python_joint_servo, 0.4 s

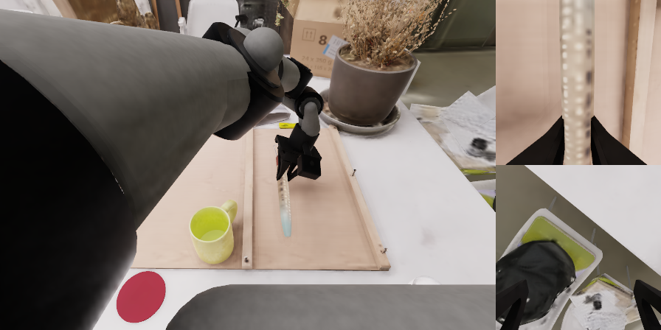R joints -94 61 -88 -26 28 -85 -99, 378 -519 309, 0 0 -100, 77 64 0, 89. L joints -80 -18 -113 -25 17 -56 -79, 464 -19 47, -24 34 -91, 2 94 34, 20. Torso joints 511. Base. Camera 65 60 503, 69 1 -72, 1 -100 -1
right.servo_j([-1.642, 1.071, -1.531, -0.456, 0.481, -1.483, -1.732])
right.gripper.move(0.089)
left.servo_j([-1.404, -0.322, -1.980, -0.438, 0.299, -0.982, -1.386])
left.gripper.move(0.020)
torso.move(0.511)
base.move(0.000, 0.000, 0.000)

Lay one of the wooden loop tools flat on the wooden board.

left.servo_j([-1.354, -0.346, -1.984, -0.392, 0.262, -0.981, -1.370])
left.gripper.move(0.000)
